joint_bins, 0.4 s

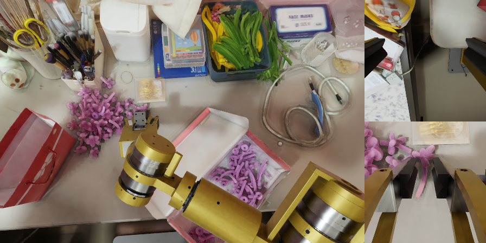R joints -33 108 42 -36 -2 70 62, 576 6 24, 60 1 -80, 2 -100 0, 20. L joints 34 50 -63 -114 -79 136 -68, 339 482 150, -3 0 -100, -3 -100 0, 91. Camera 332 -49 774, 28 -8 -96, -6 -100 6

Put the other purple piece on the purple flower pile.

128 128 128 130 127 126 128 57 128 128 128 128 128 128 128 255
